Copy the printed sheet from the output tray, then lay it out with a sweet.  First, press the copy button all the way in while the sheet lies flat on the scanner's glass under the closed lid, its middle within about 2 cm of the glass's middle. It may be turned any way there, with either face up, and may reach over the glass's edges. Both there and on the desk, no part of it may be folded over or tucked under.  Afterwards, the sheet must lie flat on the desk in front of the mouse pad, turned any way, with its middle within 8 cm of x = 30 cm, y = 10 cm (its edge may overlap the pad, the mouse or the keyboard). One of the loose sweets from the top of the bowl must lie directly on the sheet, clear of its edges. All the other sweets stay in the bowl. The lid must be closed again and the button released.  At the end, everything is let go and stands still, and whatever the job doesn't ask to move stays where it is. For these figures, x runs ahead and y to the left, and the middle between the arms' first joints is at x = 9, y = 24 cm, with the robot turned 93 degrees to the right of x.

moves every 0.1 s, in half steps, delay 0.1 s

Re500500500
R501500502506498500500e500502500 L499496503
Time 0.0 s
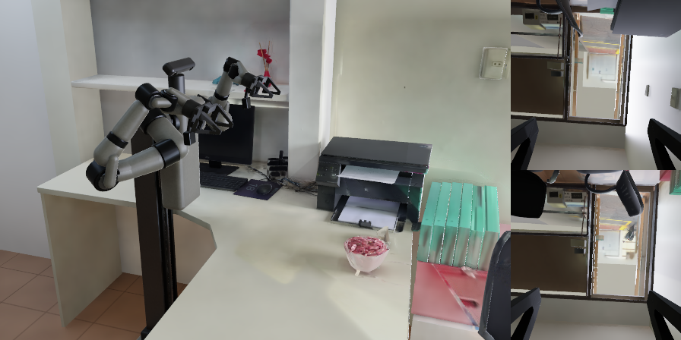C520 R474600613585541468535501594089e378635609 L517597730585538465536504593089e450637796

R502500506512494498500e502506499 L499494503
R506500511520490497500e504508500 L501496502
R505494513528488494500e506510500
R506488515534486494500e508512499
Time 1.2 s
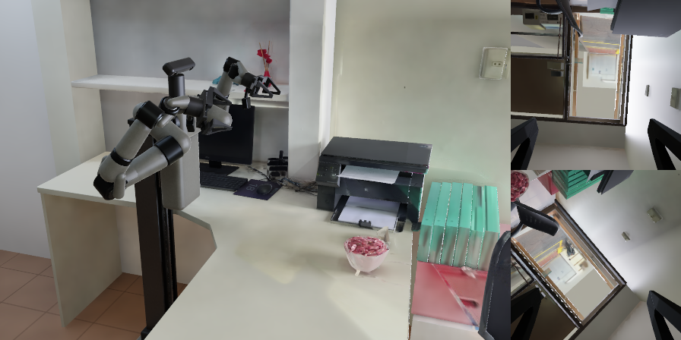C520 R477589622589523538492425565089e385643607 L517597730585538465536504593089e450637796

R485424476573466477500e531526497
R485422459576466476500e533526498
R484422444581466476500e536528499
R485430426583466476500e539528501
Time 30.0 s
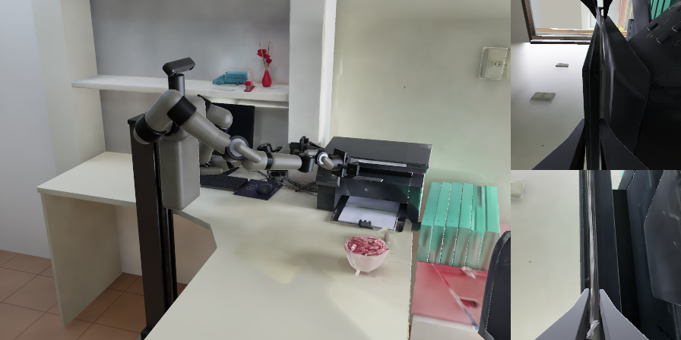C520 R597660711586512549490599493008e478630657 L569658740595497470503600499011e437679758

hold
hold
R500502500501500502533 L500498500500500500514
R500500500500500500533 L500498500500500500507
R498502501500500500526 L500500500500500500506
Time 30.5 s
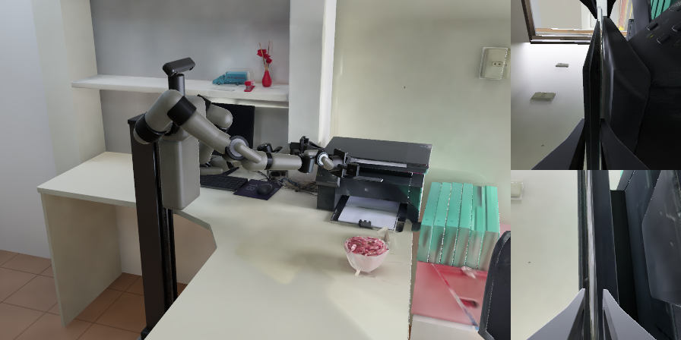C520 R597661710586512549490599493034e478630657 L569657740595496470504600499018e437679758

R500498500500500500506
hold
hold
R499496503
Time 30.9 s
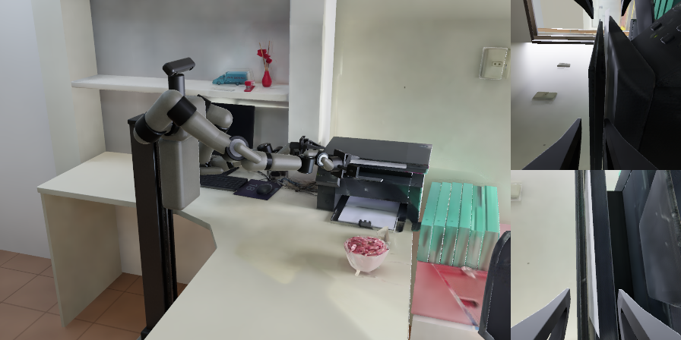C520 R597661710586513549489599494040e478630657 L569657740595496470504600499018e437679758

hold
hold
R485498493 L485502506
R473496484 L474502510
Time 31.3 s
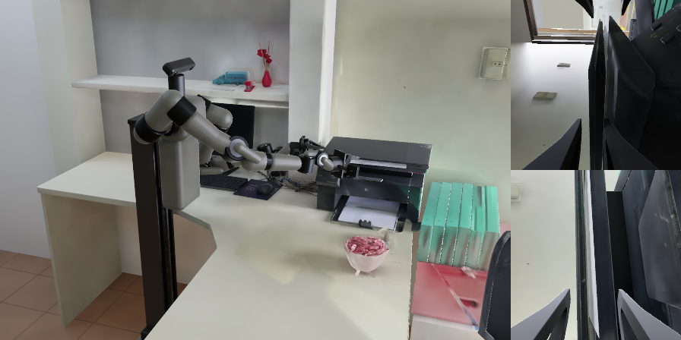C520 R596660710586513549489599493040e477632655 L568657740595496470504600499018e436679758

R470504477 L468504512
R483514478 L480502510
R484514485 L483500506
R483502489 L482496504
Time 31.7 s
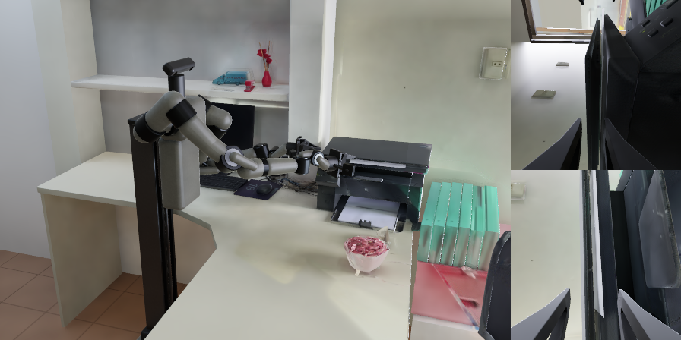C520 R592661706587513548489599493040e473637649 L564658741595497470503600499017e433679758

R483496496 L483496506
R488502490e485522488 L485498506
R486508490e486524490 L484496504
R485506493 L484496504e488504485
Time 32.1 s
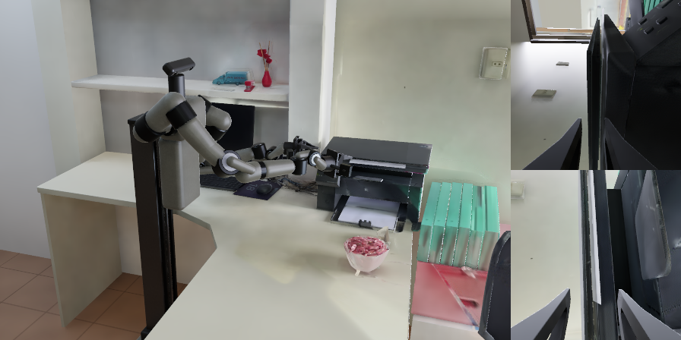C520 R588660707586513549489599494040e471640646 L562658743595497470503600499017e430679757

R489500487 L485496506e489504483
R493500492 L491498505
R497502497 L494498502
L496496500
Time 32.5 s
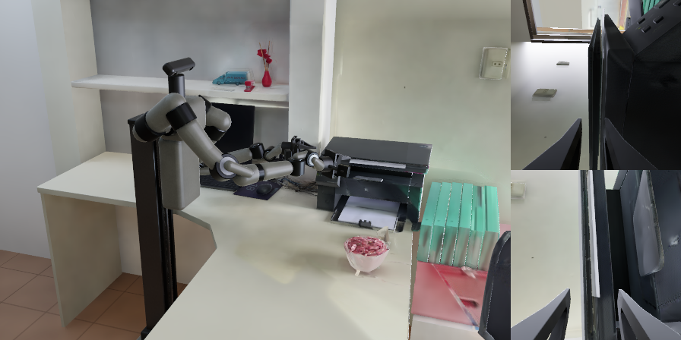C520 R587660705586513549489599493040e469642644 L560658743595497470503600499017e429679756

L497496499
L498496501
L498496501
L498496501
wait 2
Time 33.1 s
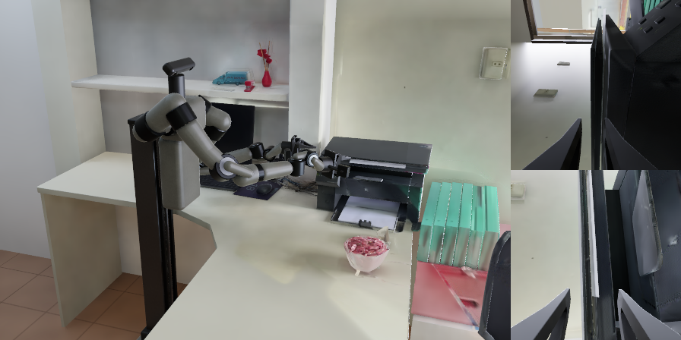C520 R587660705586513549489599494040e469643644 L560658743595497470503600499017e429679757

hold
R489508500501498502461 L503478501515508501500
R479516501499498503461 L505458502530514501500
R475522503497496503476 L509442501538518499500
R474526505497496503500 L510436492536520499500
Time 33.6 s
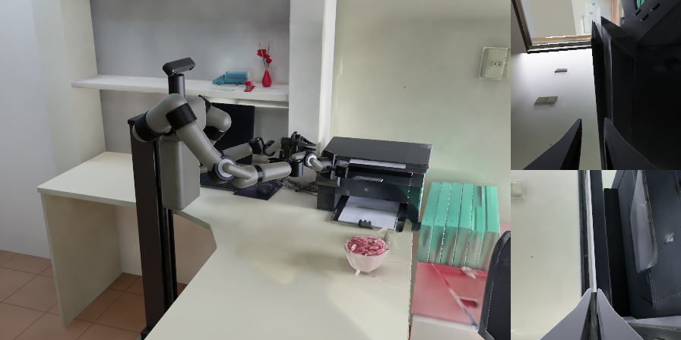C520 R584662705586514549488599493000e467644642 L560653745593504463502599515017e432676762

R474520505497496503500 L509438497536518499500
R472520506498496505500 L507440495538518499500
R474520503498496505500 L502442495537516497500
R474522503 L498438494537514497500e543468542
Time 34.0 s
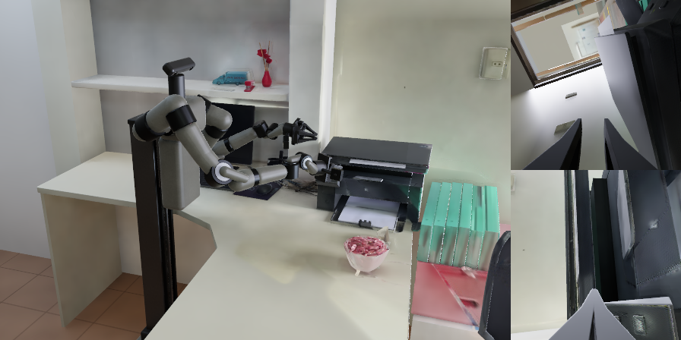C520 R580665706584517551486599491000e465646640 L560643744588513455505593536017e438671772

R474524505497496503500 L488436492538514494500
R475524507498496505500 L485432493538514492500
R478522508497496503500 L475436490538512492500
R478522515499496503500 L469436490538512492500
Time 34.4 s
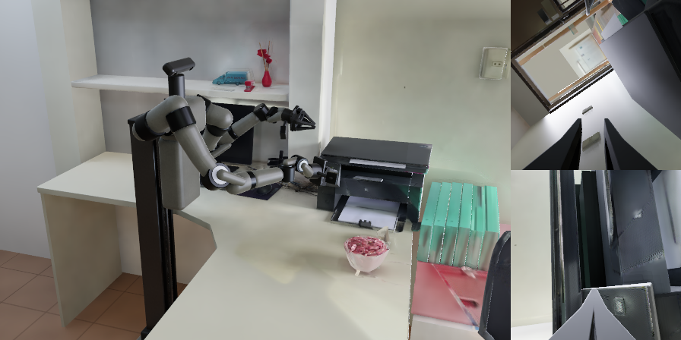C520 R575669706583520552484598489000e463648638 L557631743584523452512580559017e444664780

R488524515 L460438491536510493500
R497522516e507494506 L455438489535510491500
R501512515e508490505 L469456490525508493500
R502504510 L465460487523506494500
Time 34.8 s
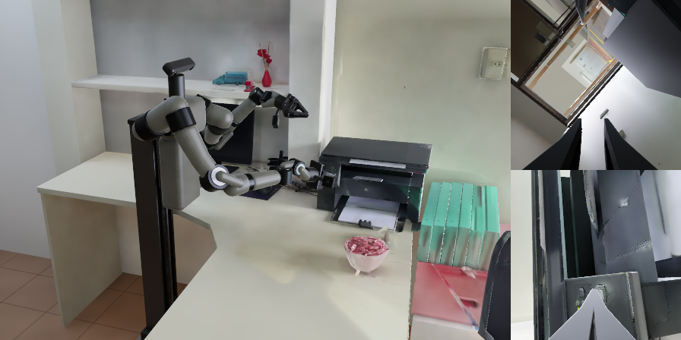C520 R572676709581523554481597488000e462649638 L548618742583531453520561576017e447657786

R506488504 L455456487525506493500
R506486504 L455456487524506491500
R505490502 L458464484525506493500
R504490500 L450460480527506492500
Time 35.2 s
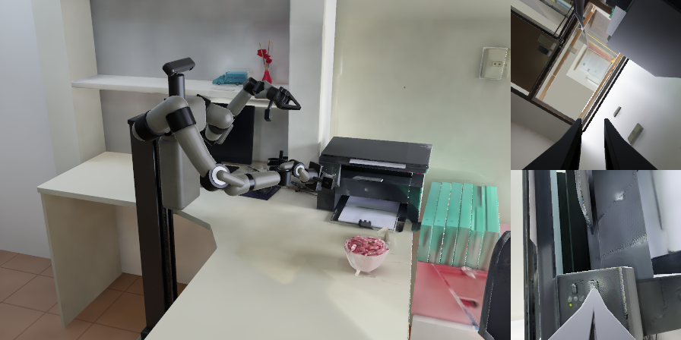C520 R572675710581522554481598488000e462649639 L539611740583535456525547584017e448652789

R504490500 L452462480524506491500e496460523
R503494501 L453468477526506490500e494460524
L450474476527506492500
L456476478523506494500
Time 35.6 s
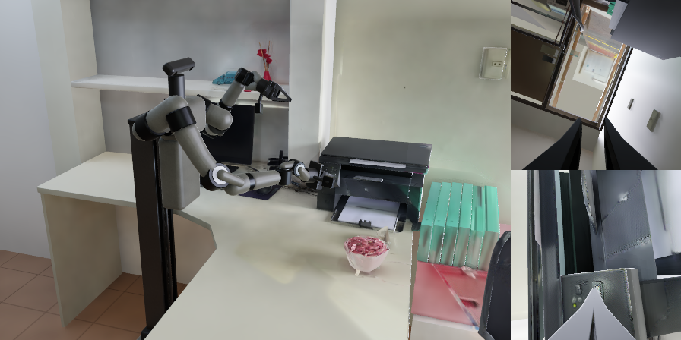C520 R572674710582521554482598488000e462649639 L528603736584536459531529590017e448646792

L465480481519504495500
L471484485517502494500
L475486486515502494500
L484492491509502497500
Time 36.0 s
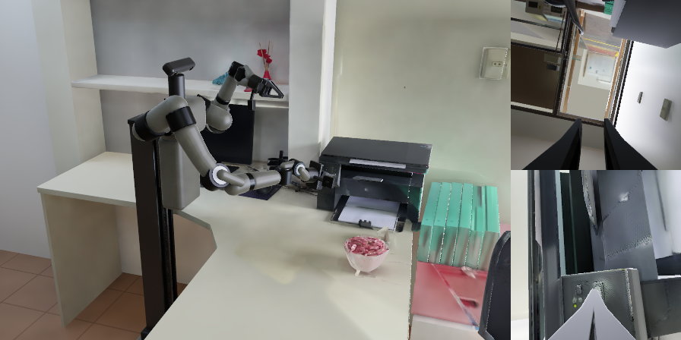C520 R573674710582521554483598488000e462649639 L521599733585537462534516593017e448641794

L486492492509502497500
L487492494509502497500
L488492492507502497500
L489494493506502498500
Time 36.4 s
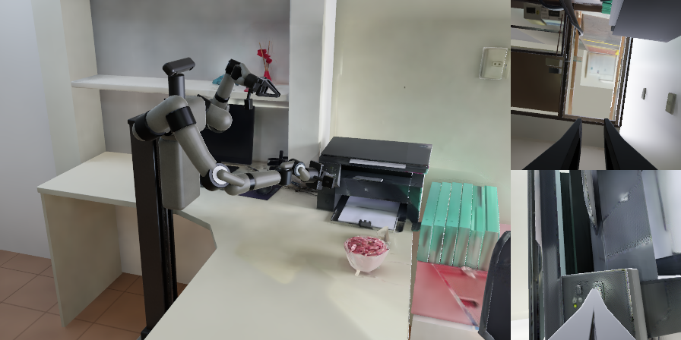C520 R573674710582521554483598488000e462649639 L519598731585538464535510593017e449639795

L490492495505502496500
L490492495505502496500
L492492495506500498500
L495494498
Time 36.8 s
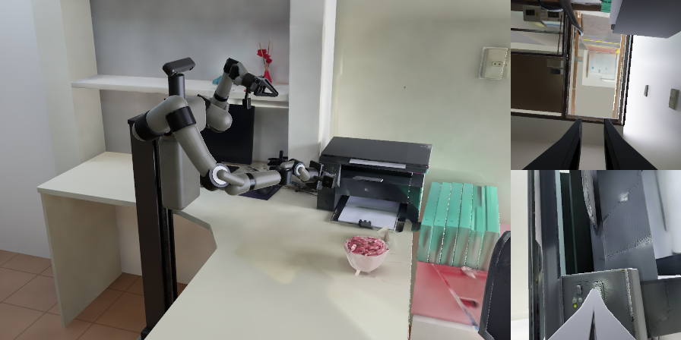C520 R573674710582521554483598488000e462649639 L516597730586538465536505593017e449638795

Le510502498
Le507504497
L501494497
L499496498
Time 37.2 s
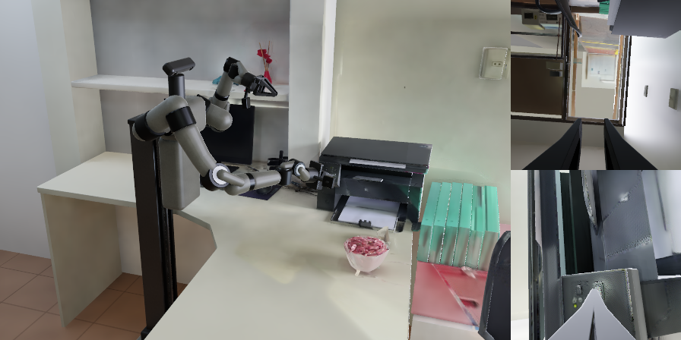C520 R573674710582521554483598488000e462649639 L516597730586539465536505593017e450637795

L499496498
hold
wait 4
R504500505
R506502511
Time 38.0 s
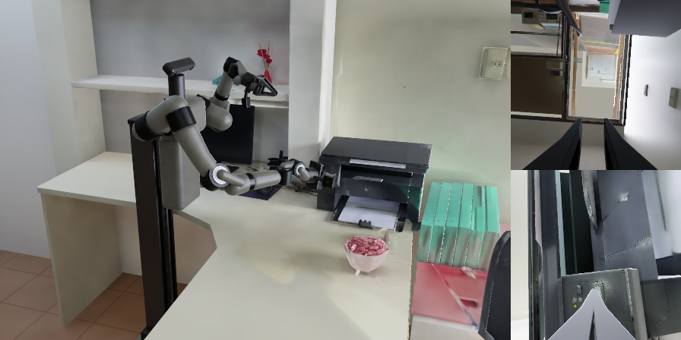C520 R573674710582521554482598488000e463649639 L516597730586538465536505593017e450637795

R507500514
R505502513
R504506511
R503506507
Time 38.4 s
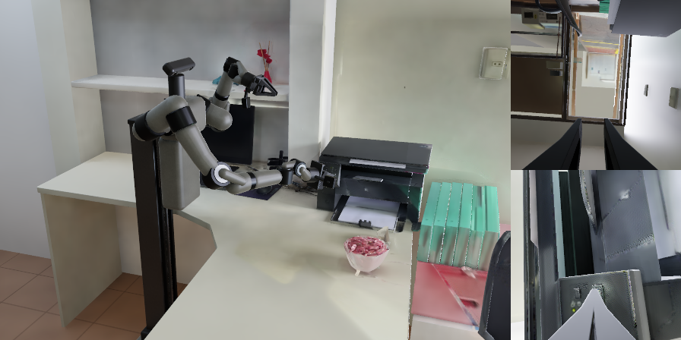C520 R574675712582521554482598489000e464648641 L516597730586538465536505593017e450637795

R500504506
R500502504
R500504504
R500506504
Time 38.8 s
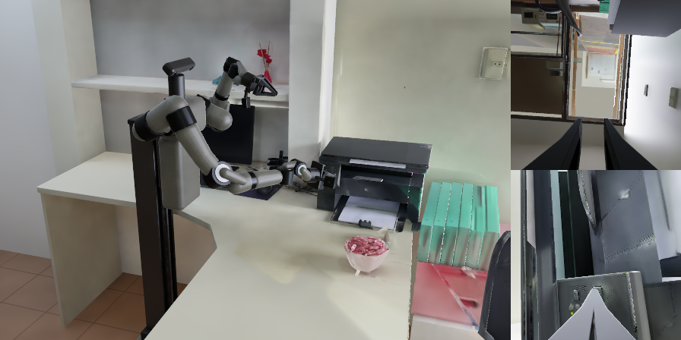C520 R575675713582521553482598489000e464648642 L516597730586538465536505593017e450637795

R500506504
R500504504
R500506504
R498506507
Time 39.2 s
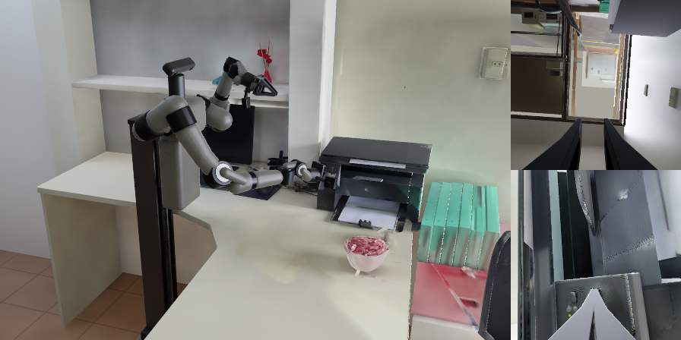C520 R575676713582521553482598489000e465648643 L516597730586538465536505593017e450637795

R498504507
R500504504
R500506504
R500506504
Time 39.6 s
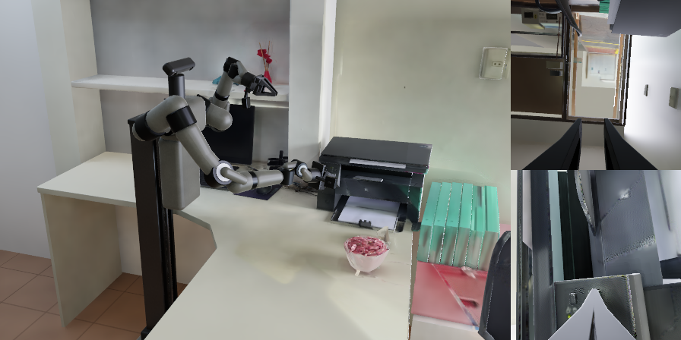C520 R576676714582521553483598489000e465648643 L516597730586538465536505593017e450637795

R498506505
R498506505
R500506504
R500508506
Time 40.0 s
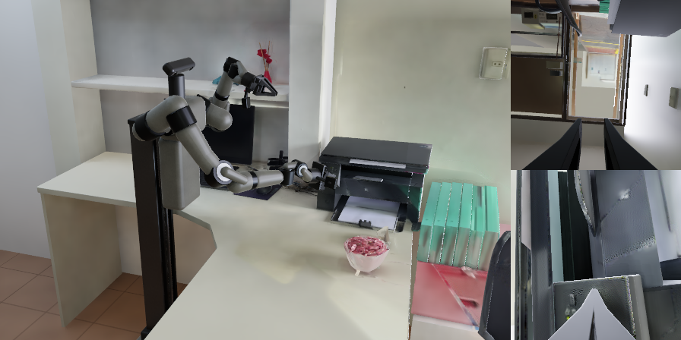C520 R576676714582520553483598489000e465648644 L516597730586538465536505593017e450637795

R500500500500500500500
R500500500
R499506503
R499502503
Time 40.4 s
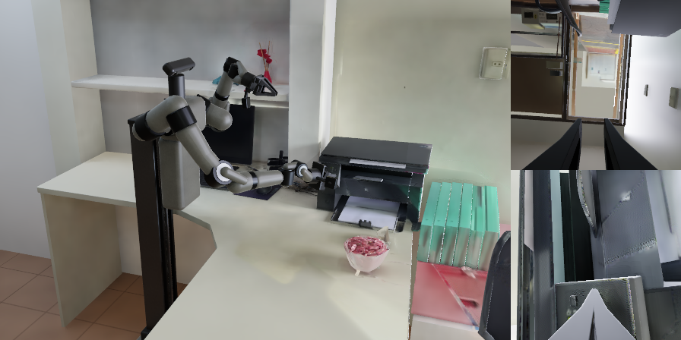C520 R576676713582519553484598489000e465647642 L516597730586538465536505593017e450637795

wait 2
R494478485500500500540
R491456465500500500540
R516448462499506498536
R545454471500512496516
R559460491502512495500
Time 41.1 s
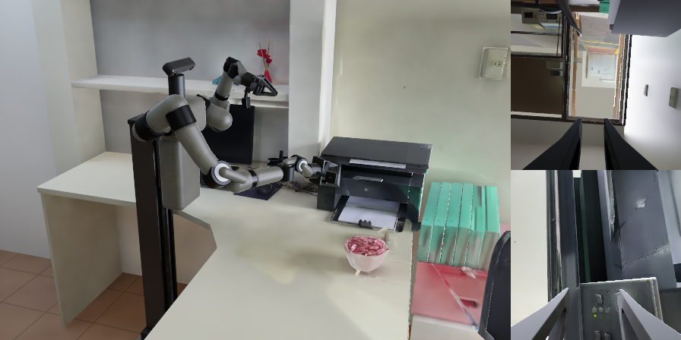C520 R577668709584518552485598490042e465646640 L516597730586538465536505593017e450637795

R554464508502508495500
R544472509502506495500
R535482513
R529492515
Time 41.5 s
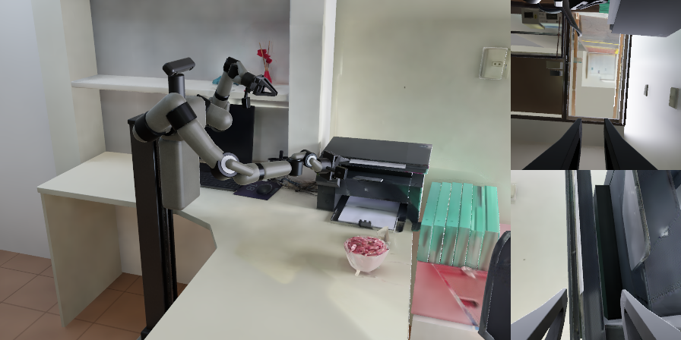C520 R587663709587516547486599493045e470641647 L516597730586538465536505593017e450637795

R525494514
R514492510
R512492510
R514498508
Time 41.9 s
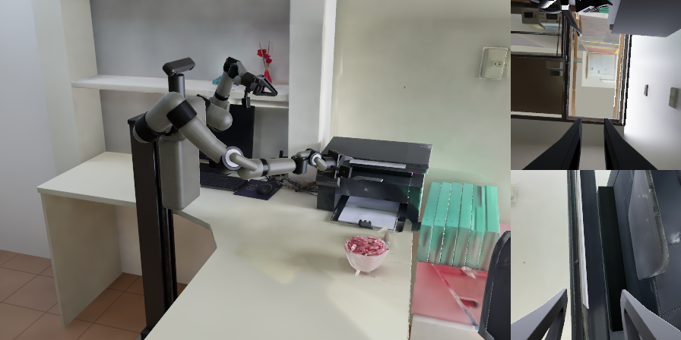C520 R592663711587515546486599493045e474637652 L516597730586538465536505593017e450637795

R514498508
R512496510
R512496510
R512496508
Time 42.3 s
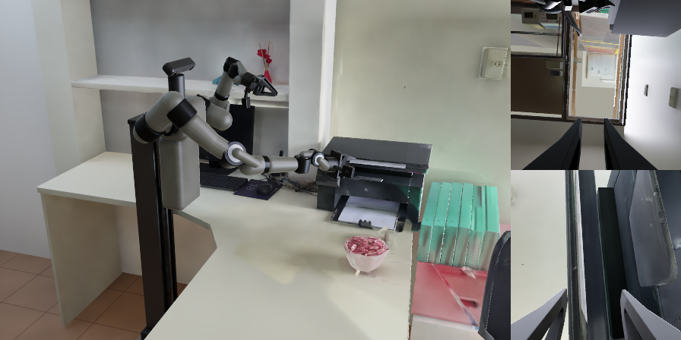C520 R594664712587516546486599493045e476634656 L516597730586538465536505593017e450637795

R507494506
R502494506
hold
hold
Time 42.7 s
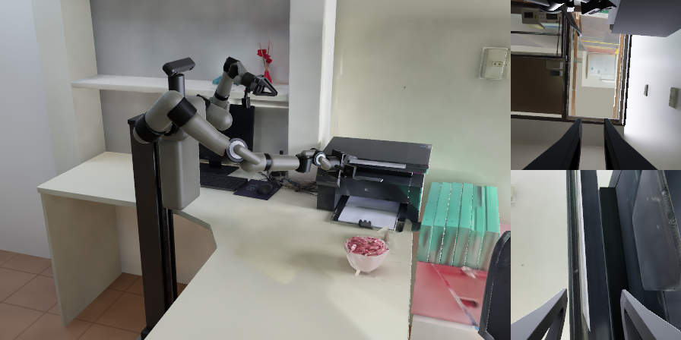C520 R595663713587515546486599493045e477632658 L516597730586538465536505593017e450637795

hold
hold
R500500500499500498460
R501500497500502500460
R499500498500502500470
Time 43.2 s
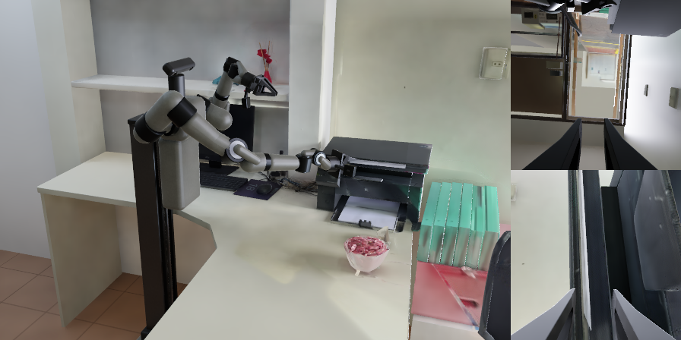C520 R595663713587515547487599493010e477632658 L516597730586538465536505593017e450637795

R500502500500500500491
R501504497498500501492
R500500500500500500492
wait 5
R488496473499500498492
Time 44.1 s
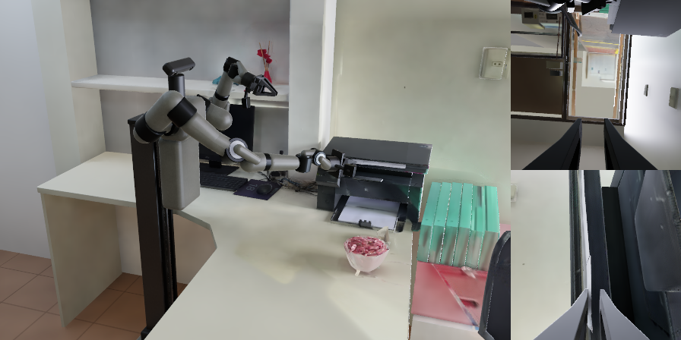C520 R595663713587515546487599493009e476633656 L516597730586538465536505593017e450637795

R477492444500500496492
R474500420500502496492
R483512438
R482506445499502498493
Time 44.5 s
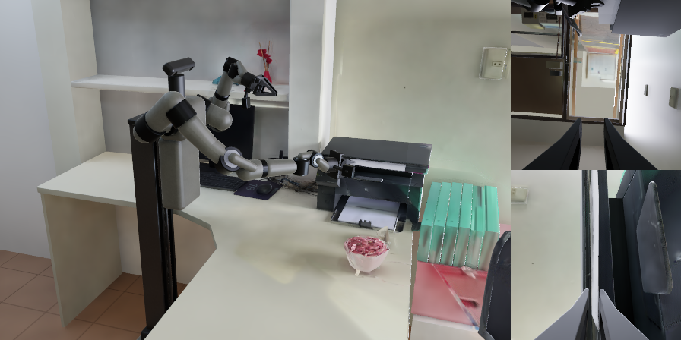C520 R592661701588511546491599492009e472638645 L516597730586538465536505593017e450637795

R475498445500500496493
R472498429500500496493e460536444
R479508444e468532465
R480506446501502497493
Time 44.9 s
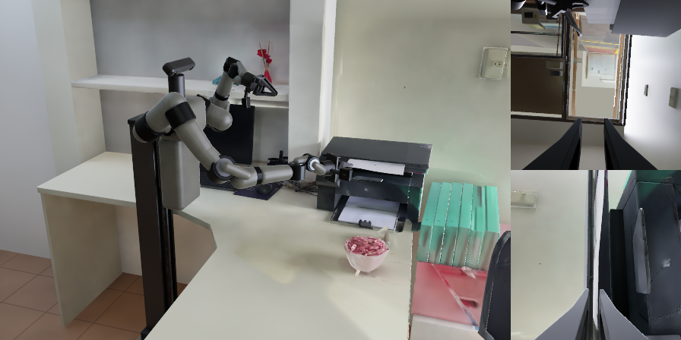C520 R587659691588508546494600493009e466642636 L516597730586538465536505593017e450637795

R473498446500498494493
R472492429497500493493
R483502442
R481496449497500497493
